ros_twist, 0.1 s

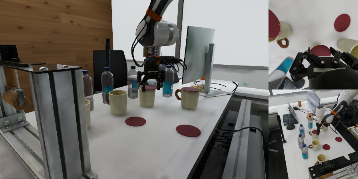R 568 -247 97, 0 0 -100, 49 87 0, 85. Camera 169 416 303, 59 -77 -25, -79 -61 0

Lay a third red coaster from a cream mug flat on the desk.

twist: {linear: {x: -0.047, y: 0.015, z: 0.091}, angular: {x: 0.00, y: 0.00, z: 0.00}}
gripper: {position: 0.076}
